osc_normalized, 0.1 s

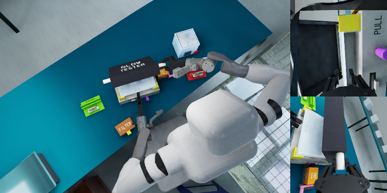R 444 -57 267, 55 70 -45, 70 -9 71, 23. L 384 122 112, 96 -30 -2, -2 1 -100, 27. Camera 64 237 1263, 24 -12 -96, -43 -90 1

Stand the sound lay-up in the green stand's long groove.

[0.000, 0.000, 0.000, 0.000, 0.000, 0.000, 0.38, 0.024, -0.006, 0.000, 0.000, 0.000, 0.000, 0.27]
